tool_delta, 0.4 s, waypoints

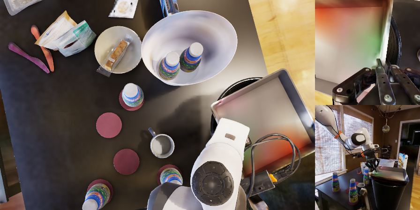R 215 854 -36, 32 93 16, -84 36 -41, 6. Camera 1153, 3 100 8, 100 -3 0

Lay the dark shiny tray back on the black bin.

R501503498500500500494
